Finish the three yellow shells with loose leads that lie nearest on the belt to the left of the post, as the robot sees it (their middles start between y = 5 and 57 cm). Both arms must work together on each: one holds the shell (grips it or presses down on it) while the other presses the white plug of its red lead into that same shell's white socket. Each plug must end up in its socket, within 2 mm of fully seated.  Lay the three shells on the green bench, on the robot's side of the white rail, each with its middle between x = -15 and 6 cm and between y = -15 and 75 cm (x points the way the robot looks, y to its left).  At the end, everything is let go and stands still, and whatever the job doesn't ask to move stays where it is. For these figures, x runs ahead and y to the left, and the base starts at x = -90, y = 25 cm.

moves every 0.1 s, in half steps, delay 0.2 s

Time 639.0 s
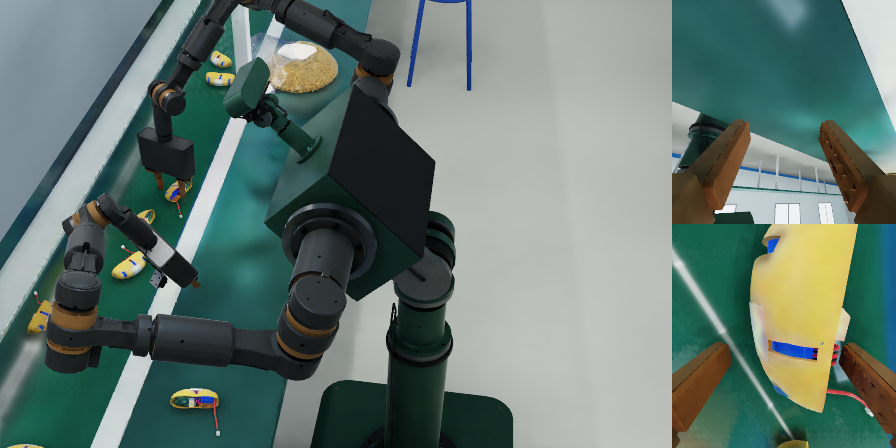C538 R397836710499600500588500452059e447711737 L427810597539587530437501578037e403735499

R500506500
R500506502
R500506502
hold
hold
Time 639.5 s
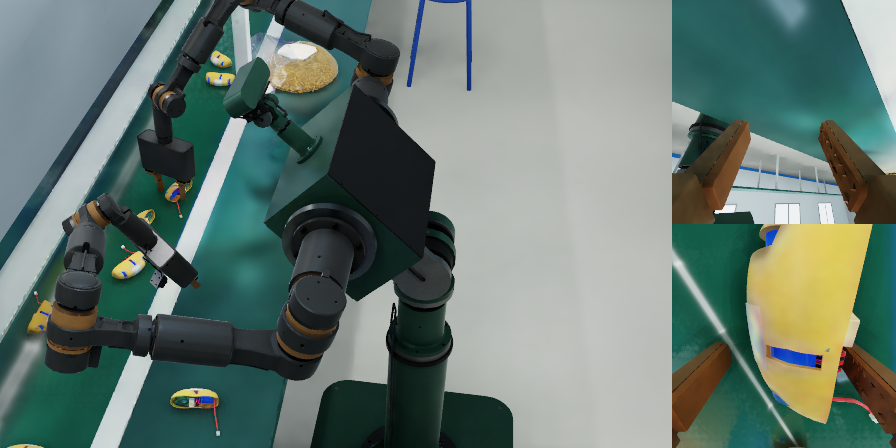C538 R397838710500600500588500452059e446712737 L427810597539587530437501578037e403735499

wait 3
R500500500502500500494
R500500500500500500494
R500500500500500500487
R500500500500500500487
R500500500500500500487
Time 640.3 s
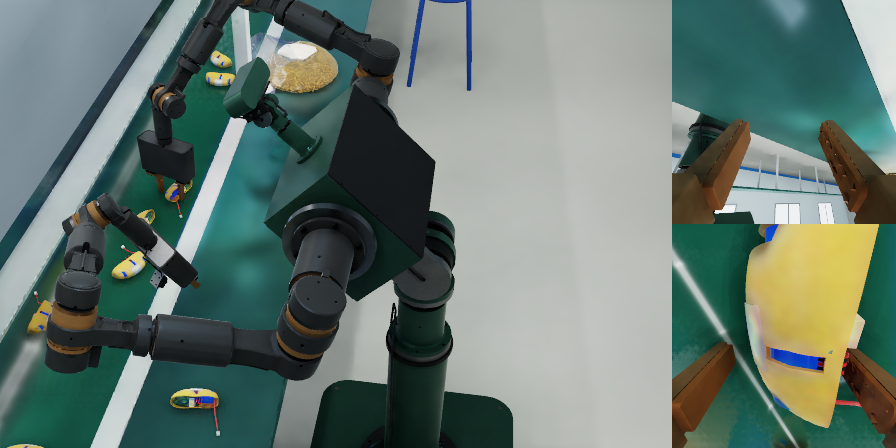C538 R397838710500600500588501452052e446712736 L427810597539587530437501578037e403735499

R502500500500500500487
R500500500500500500487
R500500502500500500487
R500500500500500500494
R500500500500500500494
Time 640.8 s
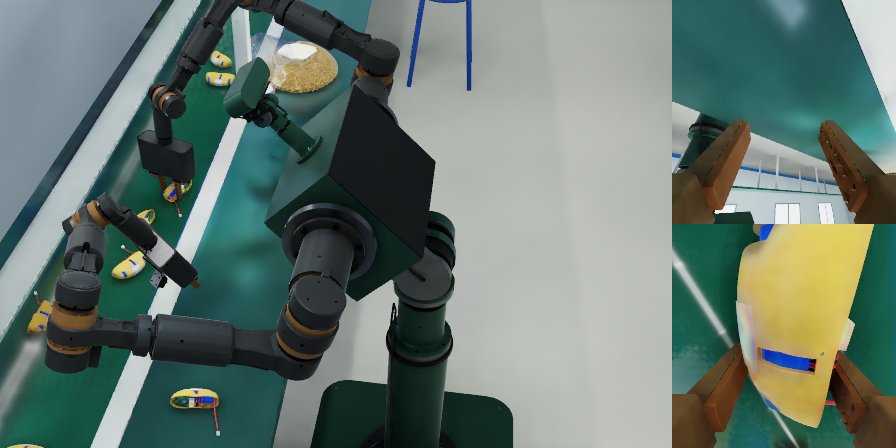C538 R397838710500600500588501452036e446712736 L427810597539587530437501578037e403735499

R502502500500500500494
R502502500500500500504
R500500500
hold
R500456500
R500412500
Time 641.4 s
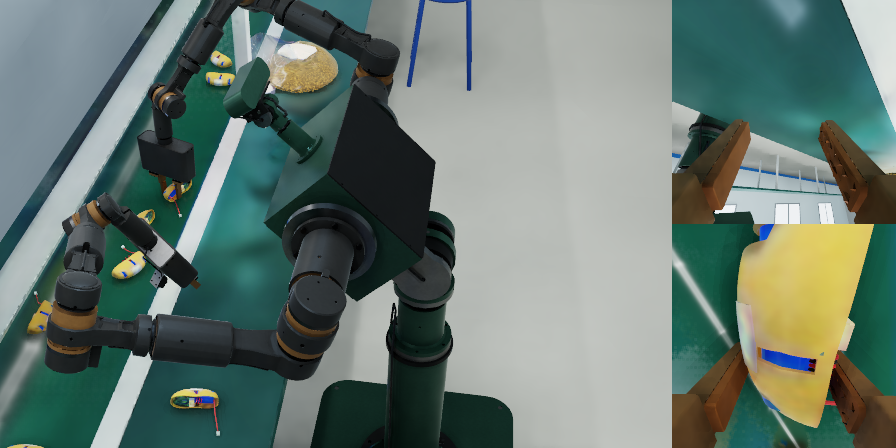C538 R397838710499600500588501452036e446711736 L427810597539587530437501578037e403735499

R505410481500516502500
R518426463500534502500
R525432455500536500500
R526432457500536500500
R524432458500538500500
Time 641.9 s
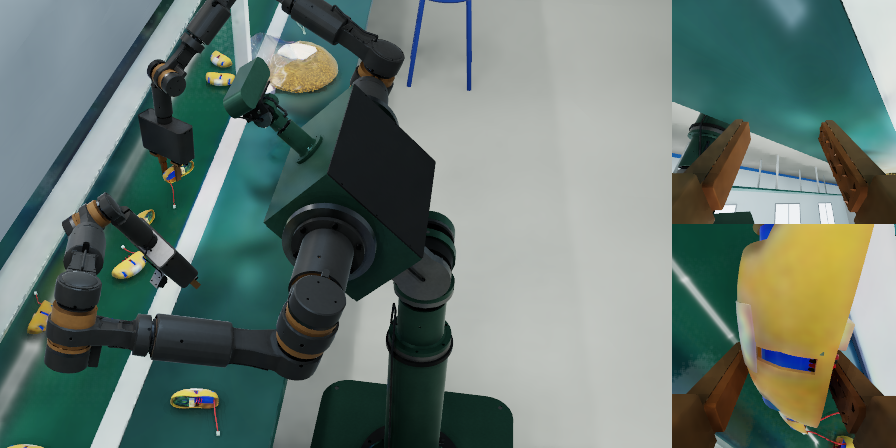C538 R400820705500600500579500438036e453700734 L427810597539587530437501578037e403735499

R524430458500536502500
R512460476500520502500
R503488493
hold
hold
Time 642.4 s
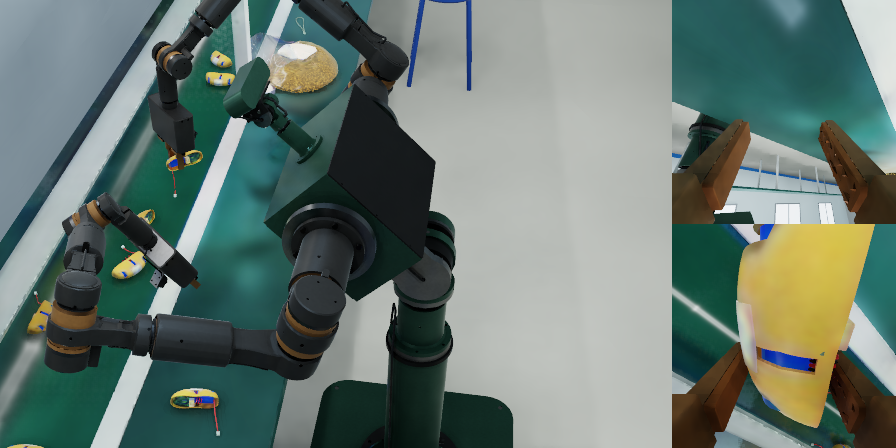C538 R405805696500600500559500419036e460689727 L427810597539587530437501578037e402735499

hold
R500502498e498502498
R502504489498504500500e498502498
R506506477496510501500e495502497
R511508466494514499500e495504497
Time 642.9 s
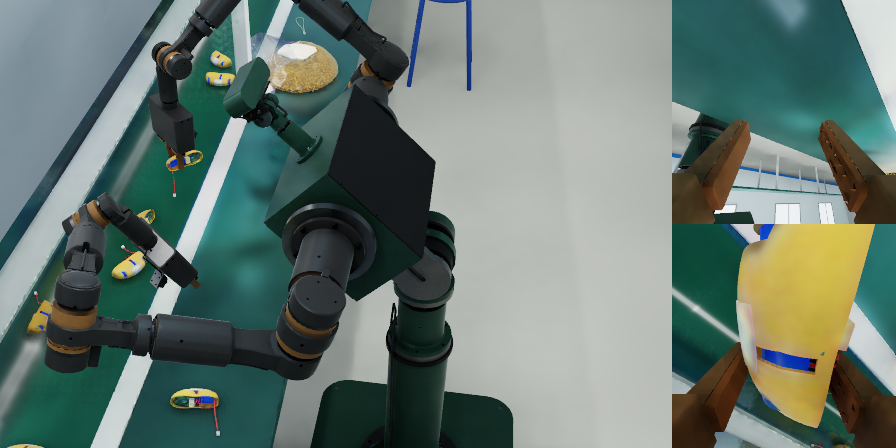C538 R405806696500600500558500419036e460689727 L427810597539587530437501578037e402735499

R513510455494516499500e493504495
R516510447492520499500e493504495
R523510440489524498500e493504495
R526512433487528496500e491506493
R531512426487530494500e489506494
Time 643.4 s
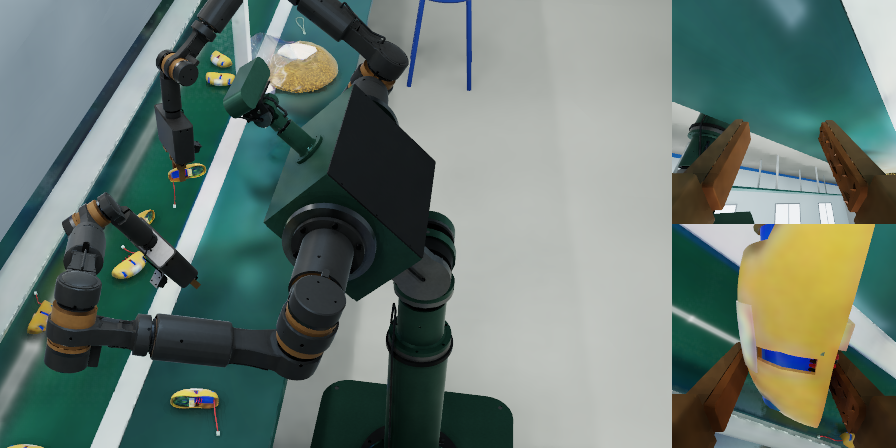C538 R409808685500600493544494410036e459690726 L427810597539587530437501578037e402735499

R534510424487530494500e489508494
R540506421485532492500e491506493
R544504420484534488500e491506493
R546502422486534488500e489508492
R550500421486534486500e489508492
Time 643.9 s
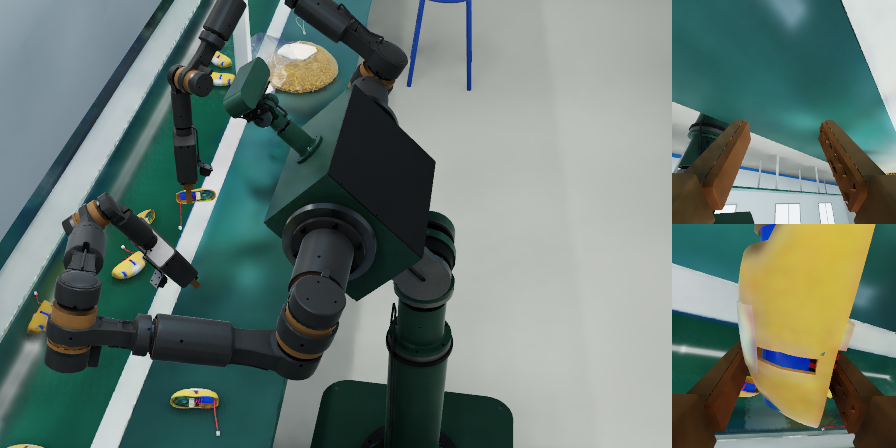C538 R417810665501598480514480403036e457692725 L427810597539587530437501578037e402735499

R552498423485532484500e489508494
R553496427485532482500e489508494
R554494431487530482500e491508493
R553492437489528482500e491508493
R551488441489526482500e491506495
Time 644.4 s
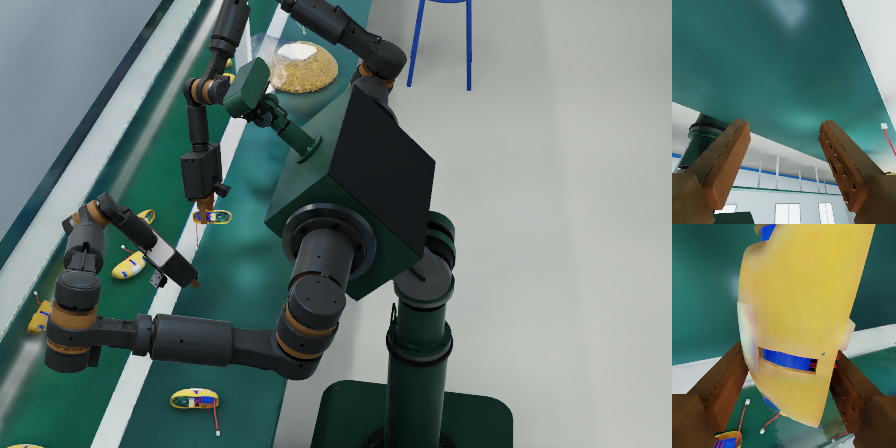C538 R430809645507593465478467408036e454693723 L427810597539587530437501578037e402735499

R547488450491524483500e493506495
R542490457492520485500e493506495
R537490464494516485500e493506497
R530490471496514486500e495504497
R523494478497510492500e498502498
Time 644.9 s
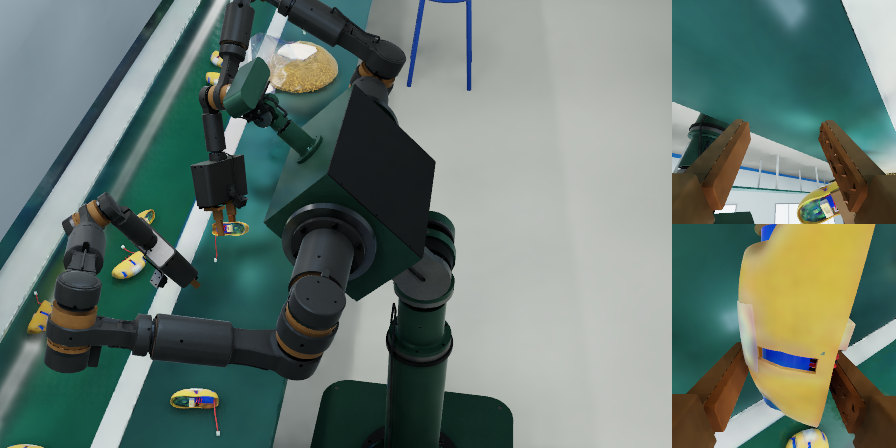C538 R442806631512588455453465419036e452695722 L427810597539587530437501578037e402735499

R515496490497504496500e498502500
R506498497e500500500
hold
hold
hold
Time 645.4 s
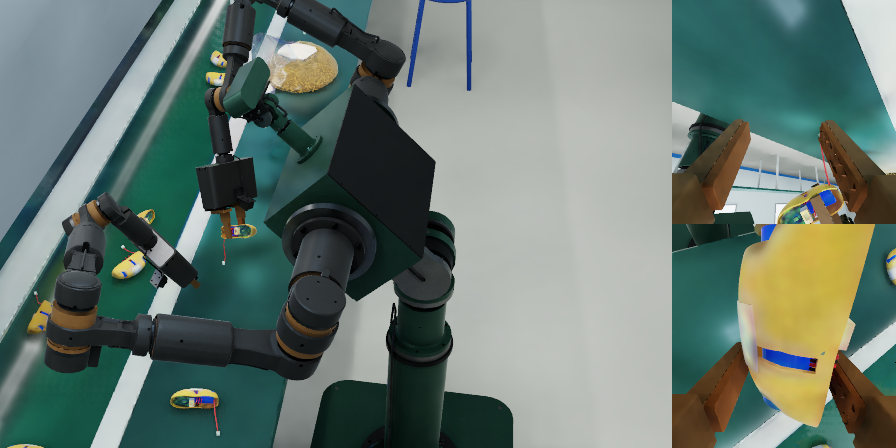C538 R447805627514587452446466423036e451696721 L427810597539587530437501578037e402736500

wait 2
L504506515e499502516
L517520554e495506558
L535536596e496512600
L552544613e501518621
L557542604e508520614
L543530570e510514577
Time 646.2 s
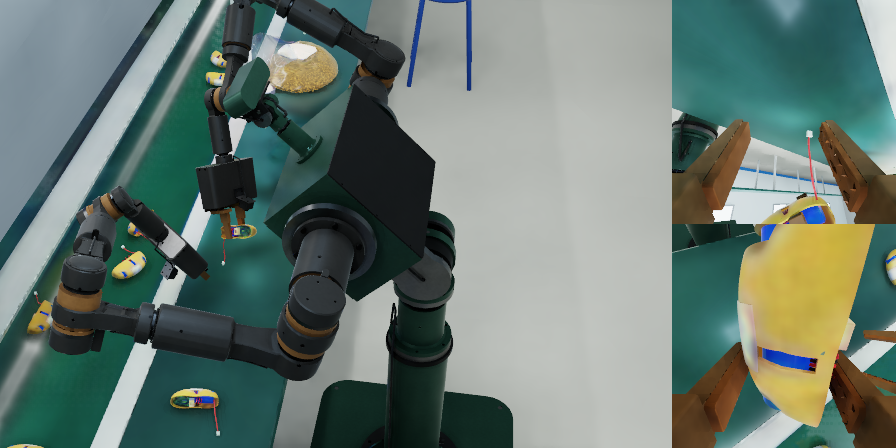C538 R447805627514587452446466423036e451696721 L431815611538587530437501577037e402737511

L520512527e505506532
L505502503
hold
hold
hold
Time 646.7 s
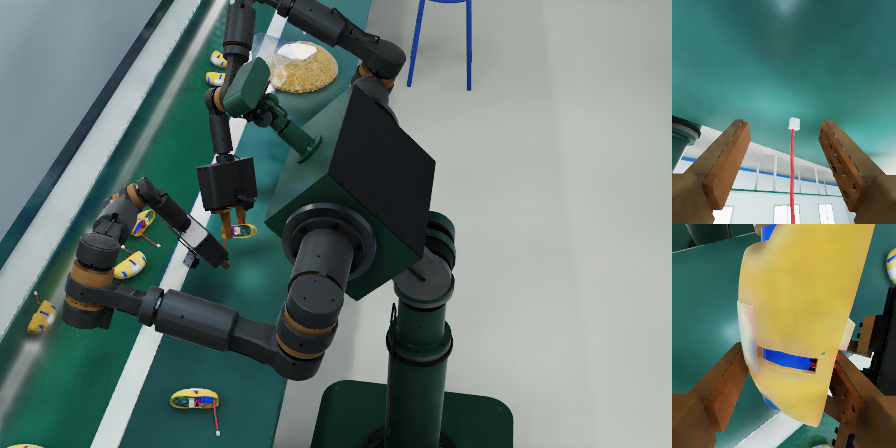C538 R447805627514587452446466423036e452696721 L438820623539587530438501578037e403739527

hold
L502502502500508500483
L503504506502516500483
L505504507502516500491
L505502505500512498500
L503502504500512498500
L503502504500512500500
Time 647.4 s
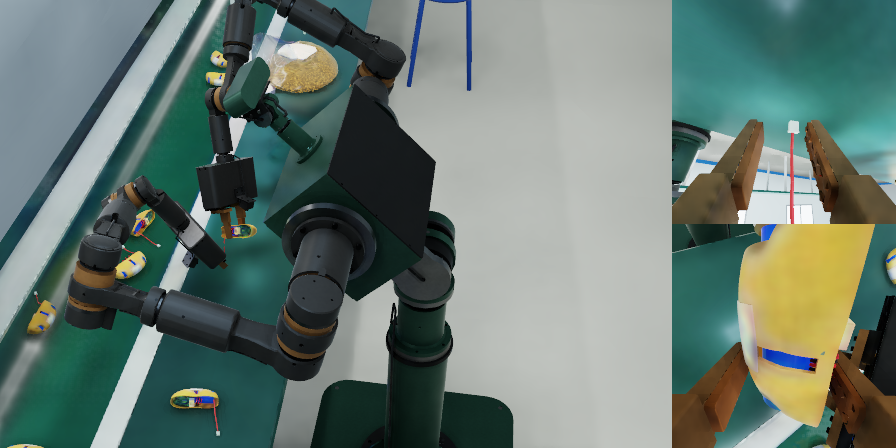C538 R447805627514587452446466423036e452696721 L438820624542587526445501584022e403742529

L503502506500510500500
L503502506502510500500
L503502504502510500500
L502502502500508500500
L503502504500508500500
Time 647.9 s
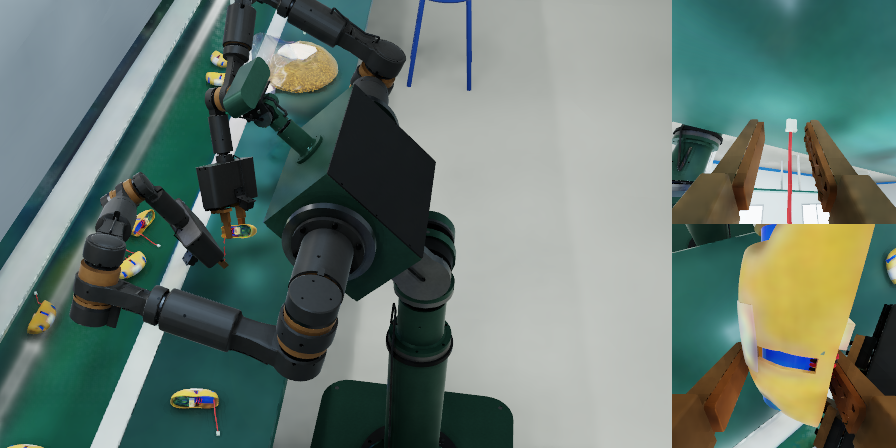C538 R447805627514587452446466423036e452696721 L439821625544587522454501589021e404744532

L503502504500510500500
L503502504500512498500
L503502506502512498500
L503502506502510500500
L503500504500508500500
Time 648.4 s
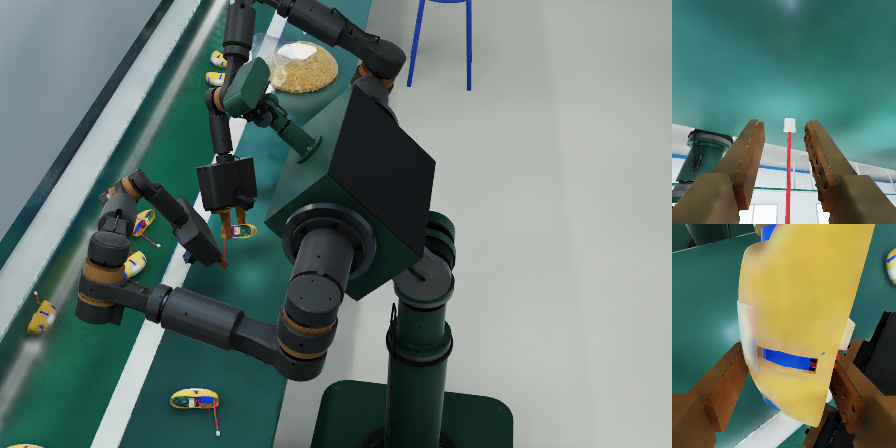C538 R447805627514587452446466423036e452696721 L439821625547586518463501593021e405746536

hold
hold
hold
hold
L502500500
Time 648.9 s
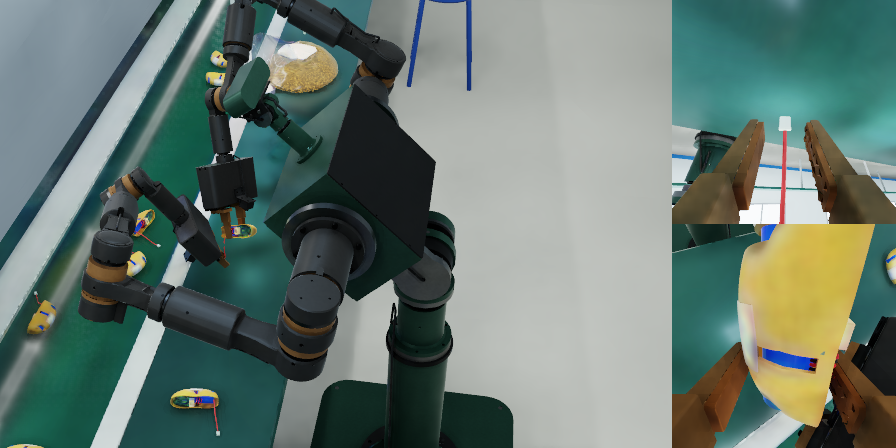C538 R447805627514587452446466423036e452696721 L440821626548586516467501594021e406746538

L504500501
L504498501
L504498501
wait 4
L500500500500500500495
L500500500500500500495
L500500500500500500495
L500500500500500500495
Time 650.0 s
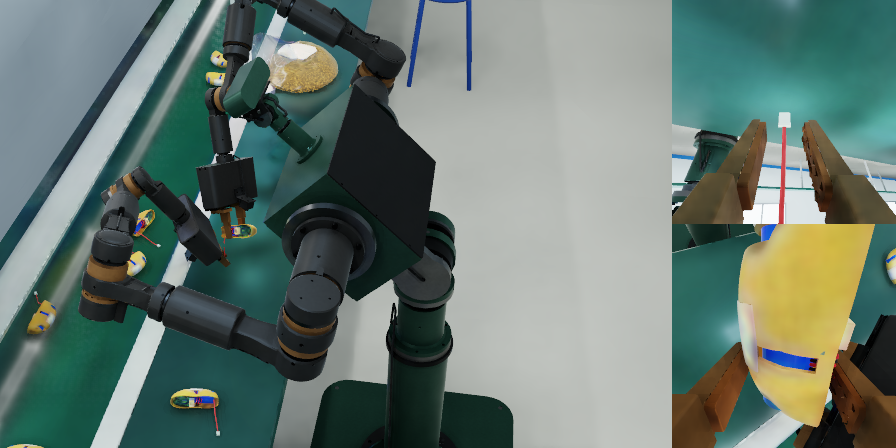C538 R447805627514587452446466423036e452696721 L440821626548586516467501594018e406746538

L500500500500500500495
L500500500500500500495
L500500500500500500495
L500500500500500500495
L500500500500500500495
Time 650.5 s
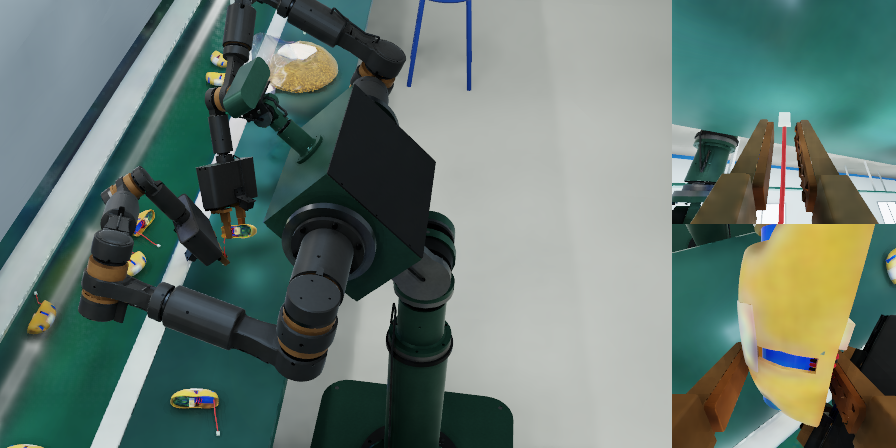C538 R447805627514587452446466423036e452696721 L440821626548586516467501594010e406746538

L500500500500500500495
hold
hold
hold
L500500500500500500508
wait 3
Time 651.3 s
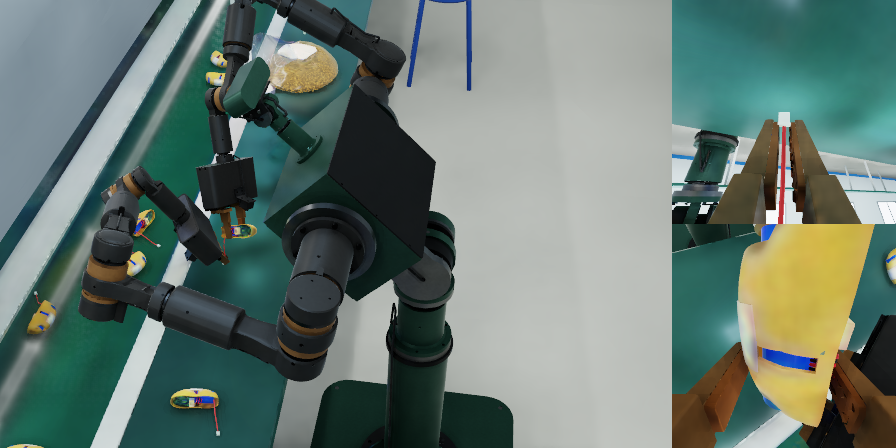C538 R447805627514587452446466423036e452696721 L440821626548586516467501594005e406746538

R498500500500502500500 L495494497499486492500
R496498503500504500500 L493486495495472483500
R496496503500506500500 L491484493495468481500
R496496503500506500500 L493484493495468481500
R497496505500506500500 L493482493495468481500
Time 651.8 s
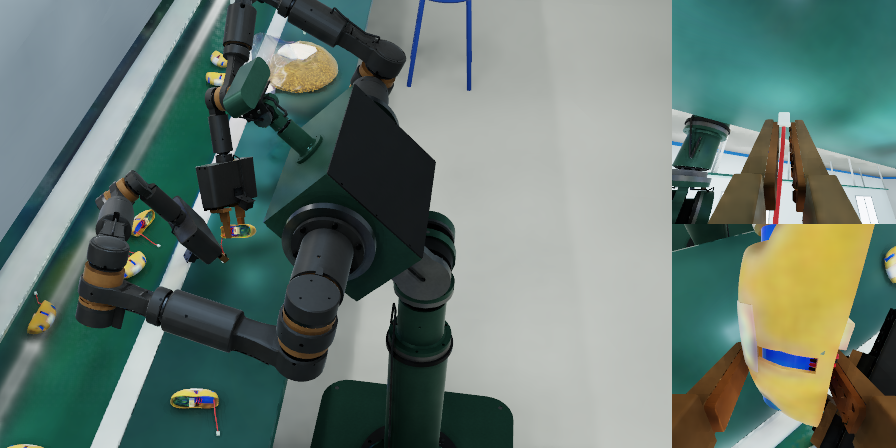C538 R446805627513586452445466424036e452695721 L440819626552583521455506589005e404747534

R494496503 L491482493497468480500
R494498503500504500500 L491484493497468480500
R496498503500506500500 L491484493495468481500
R496496503500506500500 L493484493495468481500
R495496505500506500500 L491484493495468481500
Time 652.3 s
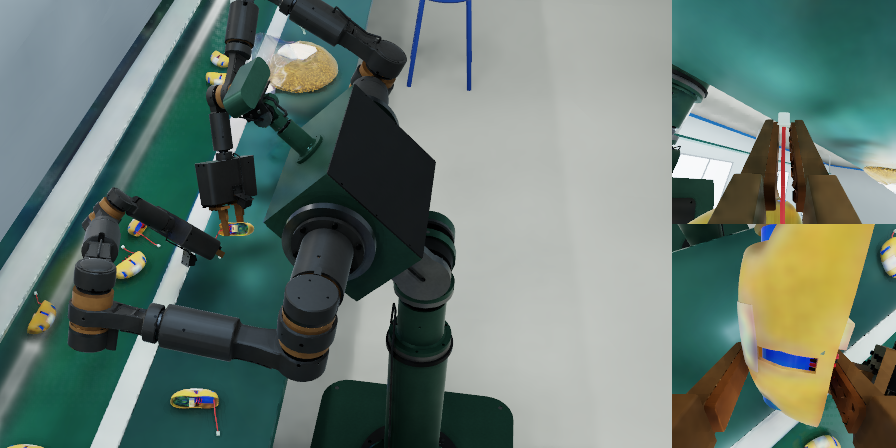C538 R445804628511586451442466426036e454694721 L438815625558574534433520571005e401750523

R495496505 L491484493495468481500
R496496503500506500500 L493482495495468481500
R496496503500506500500 L493482495495468481500
R495498505500506500500 L493484495495468481500
R494498503 L493484497493468481500
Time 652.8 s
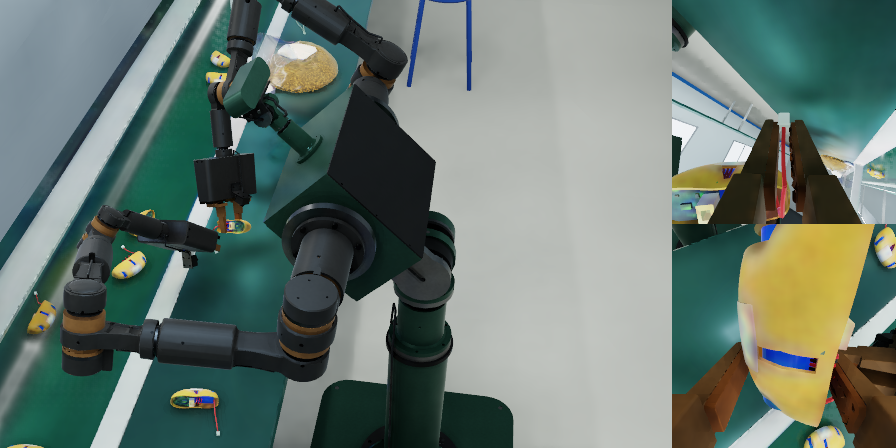C538 R444803629509586450438466430036e455692722 L436810624558565549419537546005e400751512

R494496503500504500500 L495484497493470481500
R496496503500506500500 L495484497493470483500
R496496503500506500500 L493484497493468481500
R494496503500506500500 L493484497493468481500
R494496503 L493484497493468481500
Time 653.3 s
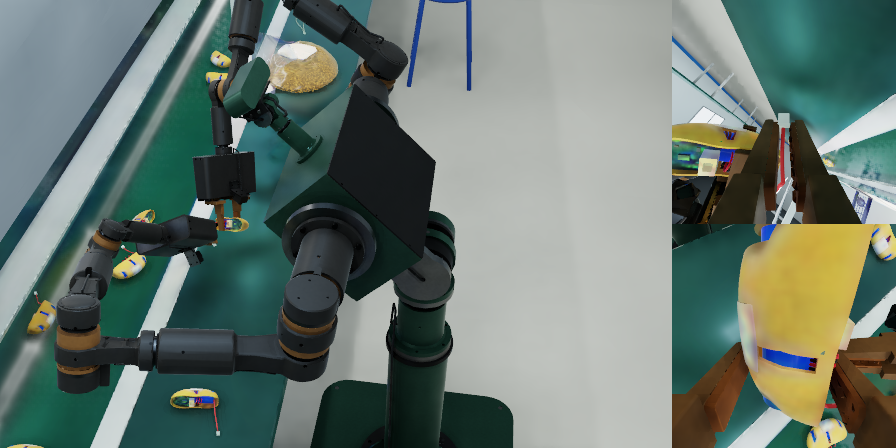C538 R443802630506586450435466432036e457690722 L435805624552558562418554519005e400750502

R497498505500506500500 L495482497493468483500
R496498503500506500500 L496484499493468483500
R495496505500506500500 L496484501493470483500
R494496503 L498484500493470483500
R494496503500504500500 L500482502491468481500
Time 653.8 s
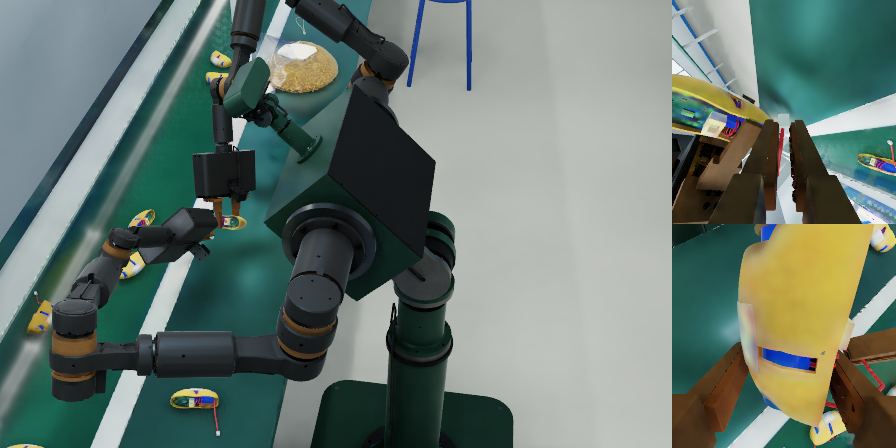C538 R442801630504586450432466436036e459689722 L434801624541555573428568490005e401745495

R496496503500506500500 L502484502491470483500
R496498503 L500490502494484491500
R498500502 L502492502494484491500
R496498503500504500500 L503488504494478489500
R496498503 L504490501494482491500
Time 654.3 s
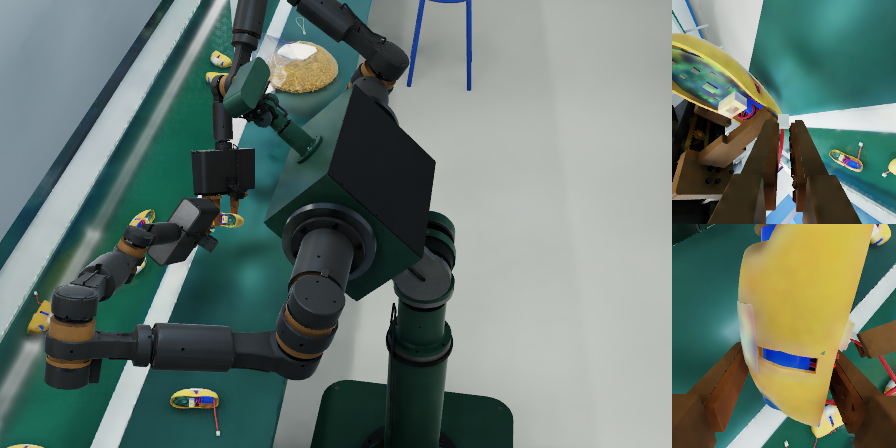C538 R441800631502586449429466438036e460687722 L434797624531554578443576469005e403736493

R498498502500504500500 L500490502494484491500
R498498502 L503490504494482491500
R496498501 L503492504497484492500
R496500501500504500500 L502494502497488492500
R498500502 L500494502497488492500
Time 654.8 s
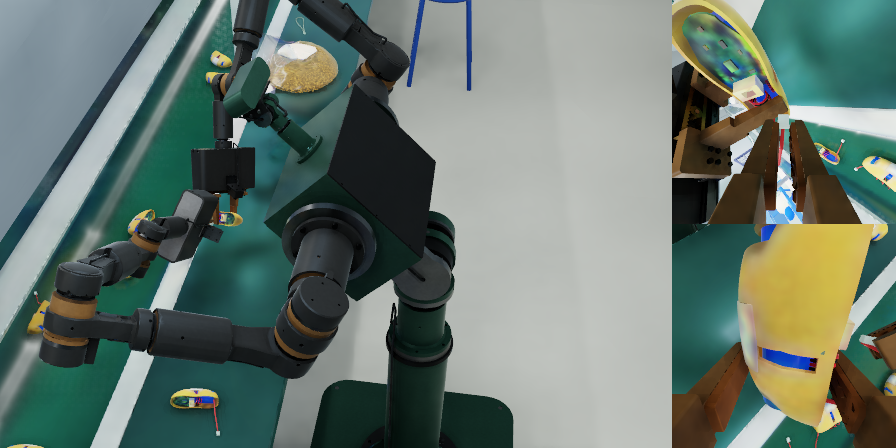C538 R441800632501586449428466440036e461686722 L434794625521556580458579456005e405727495

L502494502497488494500
R498498500 L502494502495488495500
R498498500500502498500 L502496502495490495500
L500496502497492494500
L500496502499492494500
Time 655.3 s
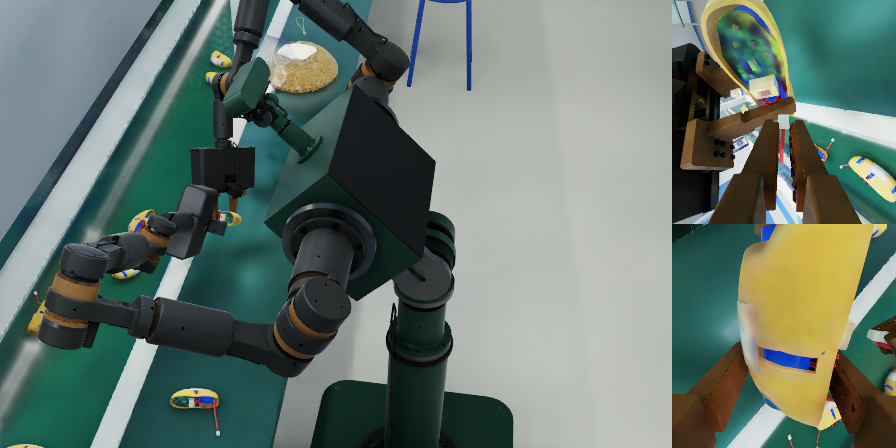C538 R440800632500586450427466441036e461686722 L434792626516557580468580449005e407721498

R498500502500502500500 L500496500500494498500
L502498500498494498500
L500498502497492496500
R498500500500502500500 L500496502497492494500
R498498500 L500496502497494494500
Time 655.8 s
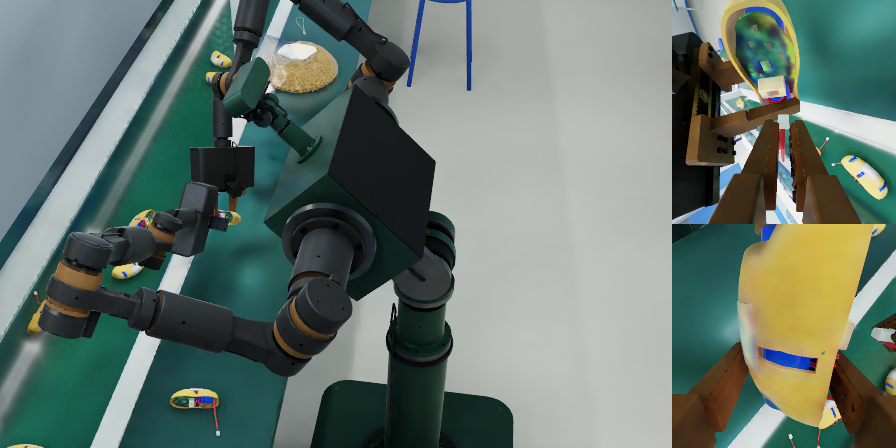C538 R440799632500586449426466442036e462686722 L434791626512558580475580446005e408717499

L500496502497494496500
R498500502500502500500 L502496502497492496500
L502496500497492496500
L500496500497492496500
hold
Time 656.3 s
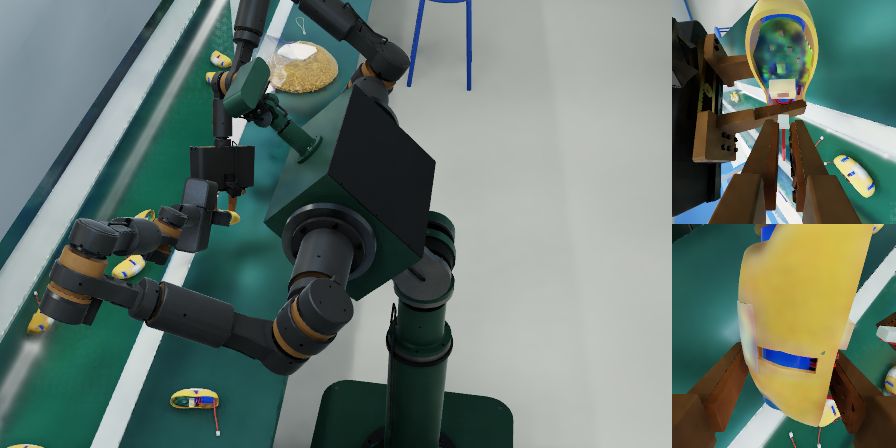C538 R439799632499586449425466443036e462686722 L435790627509560580483580442005e410712501

hold
hold
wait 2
L502504502500502498500
L502504502499504494500
L500504502499504494500
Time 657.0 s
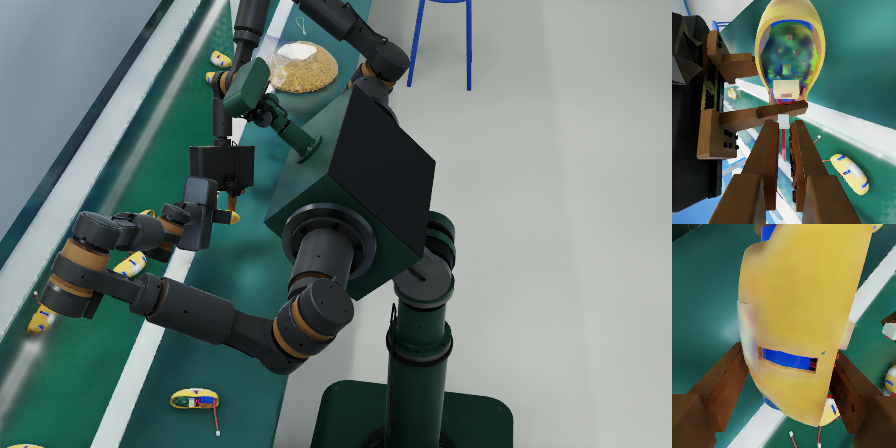C538 R439799633499586449425466443036e462686722 L435790627508560579486580441005e411711502

L500504502501502494500
L501504504501504494500
L500504502
hold
hold
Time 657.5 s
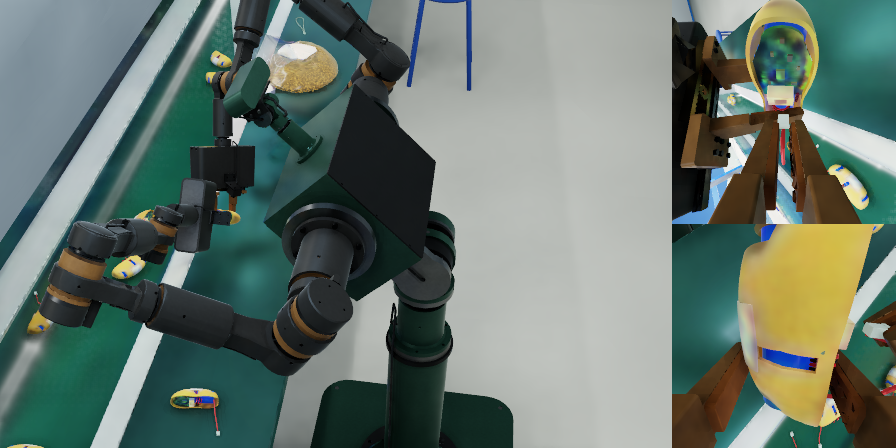C538 R440799633499586449425466443036e462686722 L435791627514560579488580441005e409714502

hold
hold
L502500502
L504500501
L504498501
L503498504
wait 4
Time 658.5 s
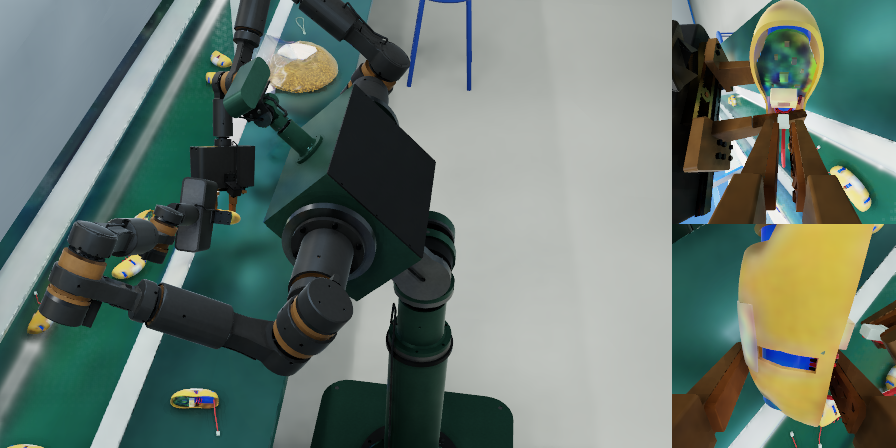C538 R440799633499586449425466443036e462686722 L436791628514560579487580441005e409714502

L502502500
L504504501
L502504502
L502504500
L504504501
L504504501
hold
L502502500
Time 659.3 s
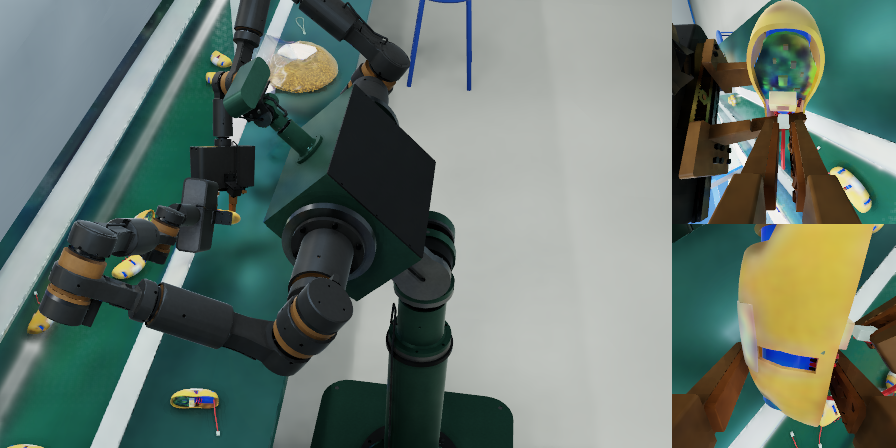C538 R440799633499586450425466443036e462686722 L436791628514560579488580441005e409714503

L504504501
L504504501
hold
L502502500
L504504501
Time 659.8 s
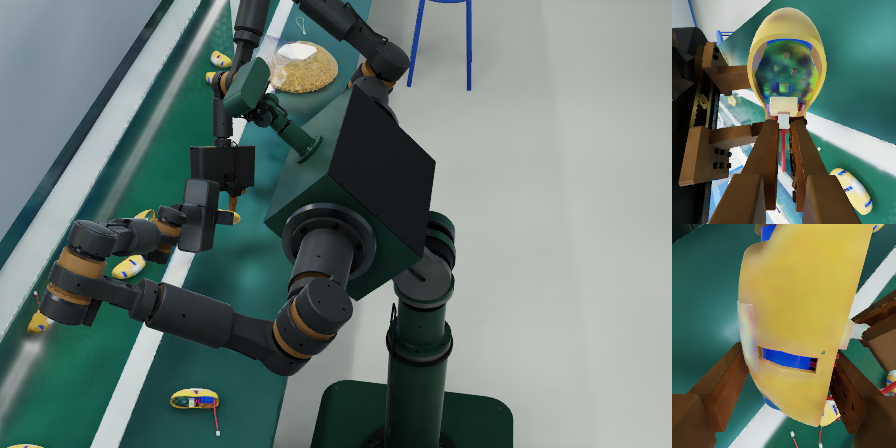C538 R440799633499586450425466443036e462686722 L437792629514560579488580442005e409715503

L504504501
L504502501
L504502501
L504502499
L504502499
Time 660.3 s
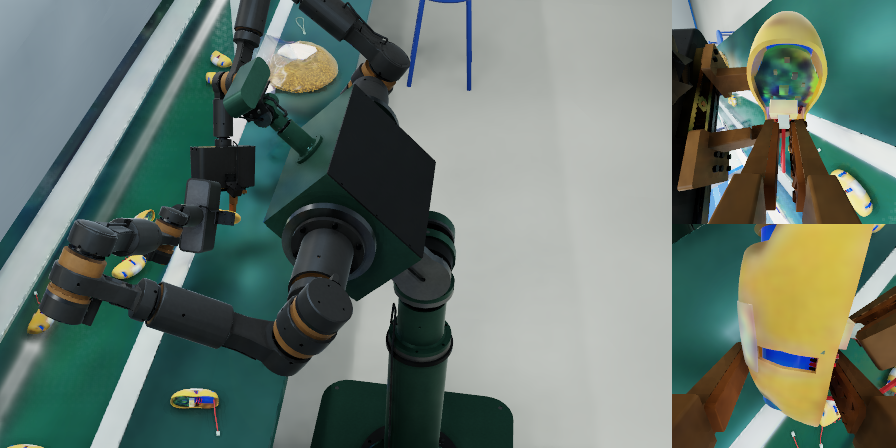C538 R440799633500587450425467443036e462686722 L437792629514560579488580442005e409715504

L504504501
L504502501
L500500500
L500500500
hold
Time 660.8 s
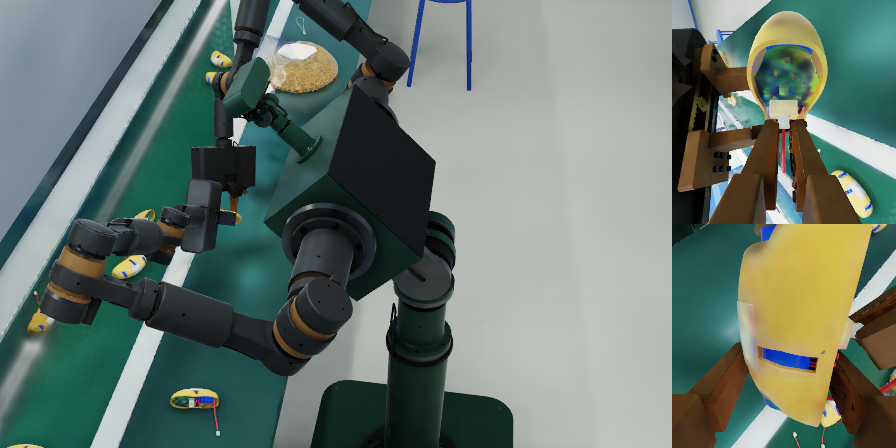C538 R440800633500587450425467443036e462686722 L438792629513560579488580442005e409715504

hold
L500500498500500500514
L498500498500500500507
L498498498
hold
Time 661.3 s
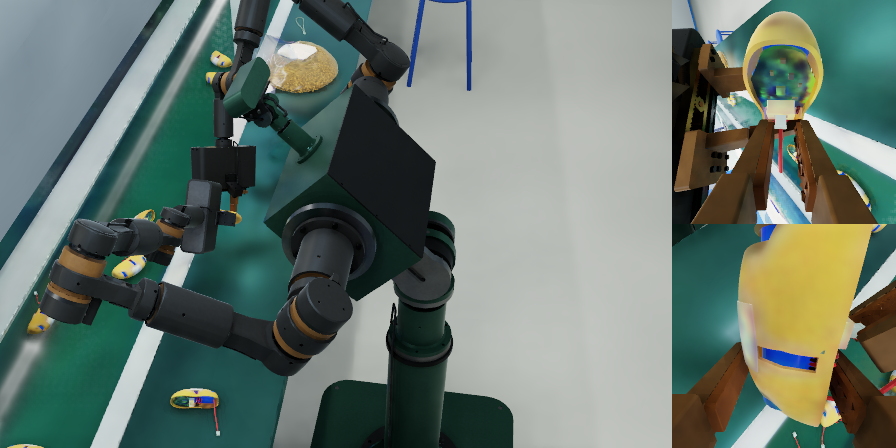C538 R440800633500587450425467443036e462686722 L438793629514560579488580441013e409715504

L498500498
L496498499
L496498499
L496498499
L495498497
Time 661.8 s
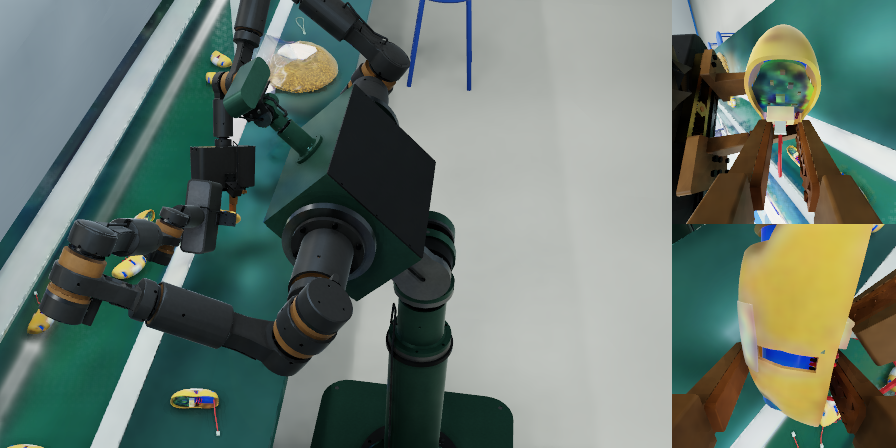C538 R440799633500586450425467443036e462686722 L438792628515560579488580441012e409715504

hold
hold
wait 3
L499492504
L497484509
L499490506
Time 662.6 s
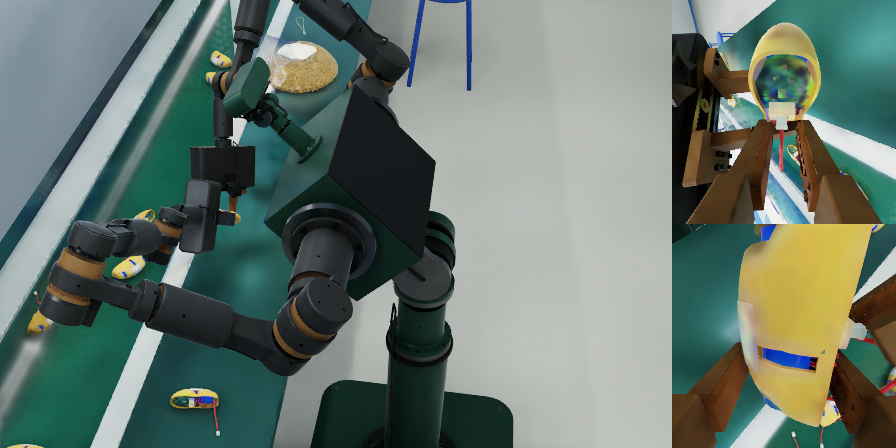C538 R440799633500586450425467443036e462686722 L437792628515560579488580441012e409715503

L503498504
L505502503
L504502501
L504502501
L504504501
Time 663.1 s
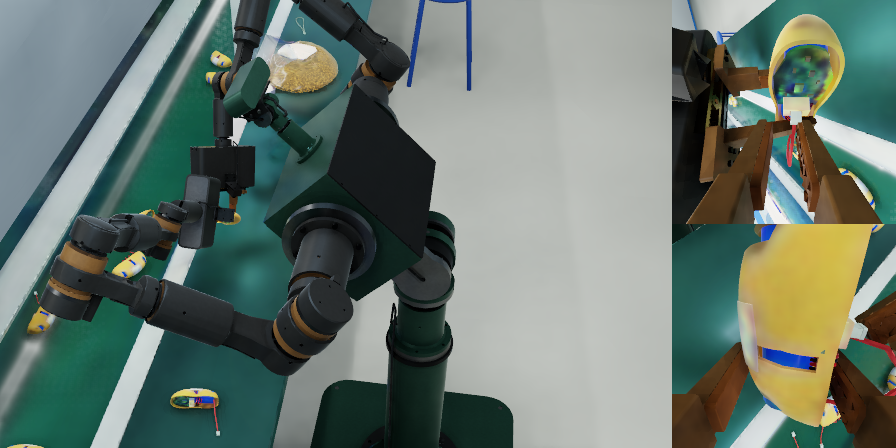C538 R440799633500586450425467443036e462686722 L437790629514560579487580441012e410713504

L504504501
L504504501
L504502501
L504502501
hold
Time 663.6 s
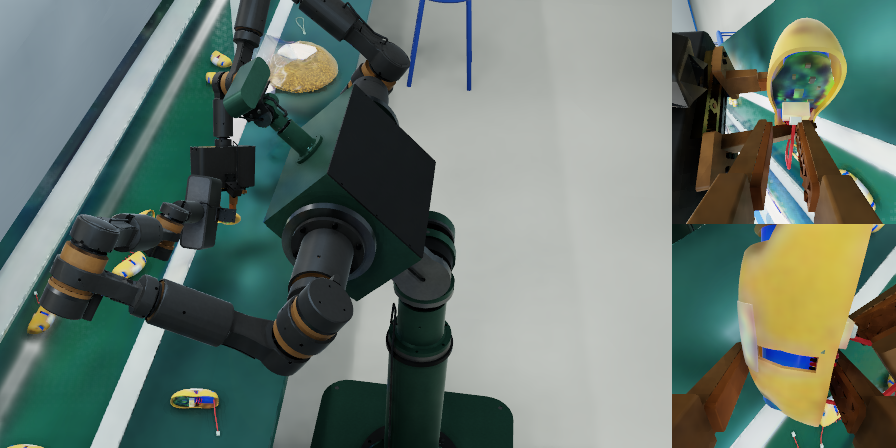C538 R440799633500586450425467443036e462686722 L438791630514560579487580441012e410713505

hold
hold
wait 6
L485474468500500500510
L467448436500500500510
L473462458
